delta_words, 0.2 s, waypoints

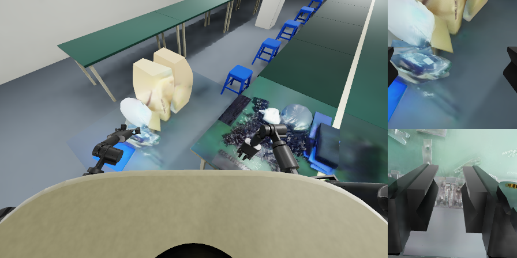R 335 875 333, -1 100 -1, 80 0 -60, 19. L -417 749 487, -3 66 75, 100 3 1, 78. Base. Camera 936, 0 84 54, 100 0 0

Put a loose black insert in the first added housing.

R left 2 down 6 away 3 tipaway 0 open 1 L right 0
